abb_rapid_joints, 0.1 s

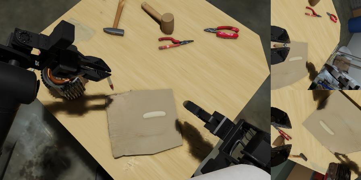R joints 16 -56 13 -145 65 -7 51, 360 -117 177, 60 43 -68, 24 71 67, 40. L joints -26 44 -13 -117 4 49 -85, 441 148 256, 7 -74 -67, -99 -10 1, 8. Camera 172 57 845, 34 1 -94, 2 -100 0
T_ROB_R: MoveAbsJ [16.1,-56.0,13.1,-144.9,65.1,-6.8,51.4], vmax, fine, tool0;
T_ROB_R: g_MoveTo 39.5;
T_ROB_L: MoveAbsJ [-26.4,44.0,-12.7,-117.4,3.9,48.6,-85.2], vmax, fine, tool0;
T_ROB_L: g_MoveTo 8.1;

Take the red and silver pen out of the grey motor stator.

T_ROB_R: MoveAbsJ [1.8,-54.4,23.9,-143.3,71.8,-18.2,57.7], vmax, fine, tool0;
T_ROB_R: g_MoveTo 38.3;
T_ROB_L: MoveAbsJ [-37.5,40.5,-28.8,-115.0,-0.1,51.2,-87.1], vmax, fine, tool0;
T_ROB_L: g_MoveTo 0.0;
